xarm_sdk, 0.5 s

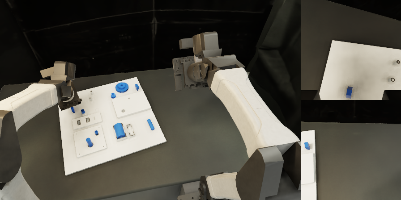R 331 -252 204, 71 0 -71, 0 -100 0, 74. L 424 187 78, 63 21 -75, 31 -95 -1, 23. Camera -123 -30 716, 63 -12 -77, -18 -98 0
right.set_servo_cartesian([330.8, -252.3, 203.8, 180.0, -45.1, -0.2])
right.set_gripper_position(848)
left.set_servo_cartesian([423.8, 186.7, 77.7, -179.4, -41.5, 17.9])
left.set_gripper_position(269)

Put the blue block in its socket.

right.set_servo_cartesian([330.7, -252.3, 203.7, 180.0, -45.0, -0.3])
left.set_servo_cartesian([443.6, 198.3, 38.3, -179.4, -41.1, 8.5])
left.set_gripper_position(272)
